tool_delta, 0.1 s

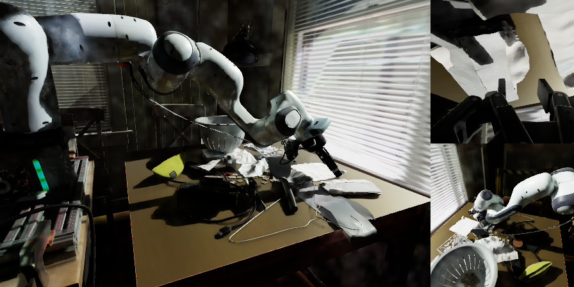R 434 324 790, 62 77 -11, 19 -2 98, 40. Camera 375, 0 27 96, 100 0 0

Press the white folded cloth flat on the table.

R514484508503503500499
